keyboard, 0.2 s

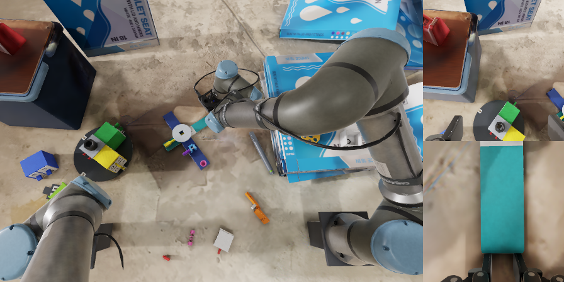R 26 930 457, -14 98 -11, -59 0 81, 26. L -502 335 291, 0 87 49, 100 -2 3, 87. Camera 945, 1 94 33, 100 -1 0

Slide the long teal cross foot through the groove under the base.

R> a5 s3 x1
